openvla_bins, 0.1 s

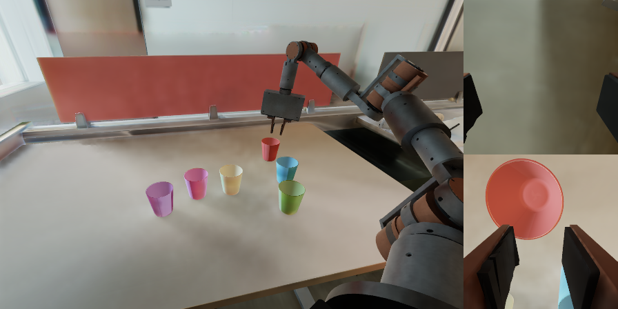R 177 -95 863, -9 86 50, 95 23 -22, 29. L -625 863 397, -31 66 68, 80 -20 57, 72. Base. Head -36 29. Camera 476, 0 -87 -48

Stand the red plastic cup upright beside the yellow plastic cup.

130 128 129 128 129 128 99 128 128 128 128 128 128 253 128 128 128 128 128
